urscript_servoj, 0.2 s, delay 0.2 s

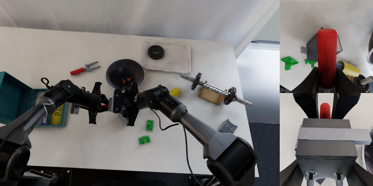R joints 35 102 -77 23 43 -63, 286 44 161, 16 49 -86, 99 -3 17, 52. L joints -17 92 -54 -47 50 -69, 293 110 127, 10 -58 -81, 99 -4 15, 20. Camera 17 0 867, 42 -3 -91, 4 -100 5
servoj([0.6046, 1.7804, -1.3432, 0.4012, 0.7571, -1.0923]) # right
rq_move(122) # right
servoj([-0.2889, 1.6116, -0.9412, -0.8280, 0.8647, -1.2116]) # left
rq_move(204) # left

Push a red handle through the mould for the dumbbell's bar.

servoj([0.6047, 1.7821, -1.3435, 0.4031, 0.7520, -1.0908]) # right
rq_move(226) # right
servoj([-0.2906, 1.6041, -0.9496, -0.8379, 0.8760, -1.2014]) # left
rq_move(255) # left
